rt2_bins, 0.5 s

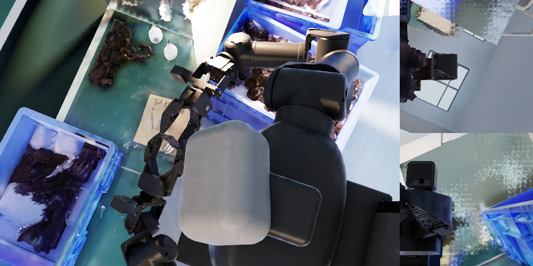R 265 -98 218, 24 97 -1, -41 10 -91, 91. L 258 -118 221, -3 -96 28, -89 15 42, 69. Camera 129 35 1084, 7 -21 -98, -94 -33 0

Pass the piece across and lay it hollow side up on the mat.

0 116 100 122 119 133 123 6 129 134 126 128 128 129 81
